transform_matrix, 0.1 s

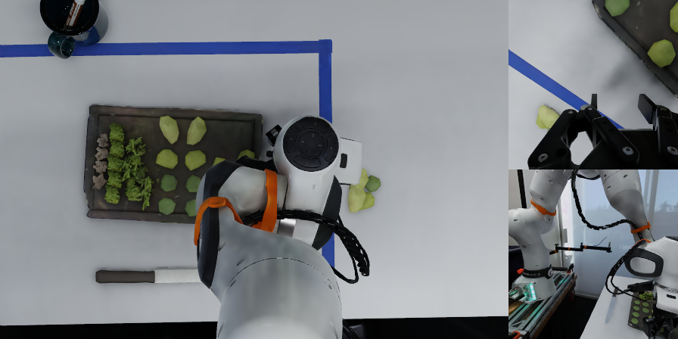R 515 -118 54, -1 -1 -100, 87 49 -1, 60. Camera 450 -32 1117, 7 -1 -100, -15 -99 0
matrix: -0.493 0.870 -0.008 0.515 0.870 0.493 -0.007 -0.118 -0.002 -0.011 -1.000 0.054; gripper: 0.060

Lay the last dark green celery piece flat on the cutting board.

matrix: -0.413 0.911 -0.001 0.496 0.911 0.413 -0.006 -0.161 -0.005 -0.003 -1.000 0.058
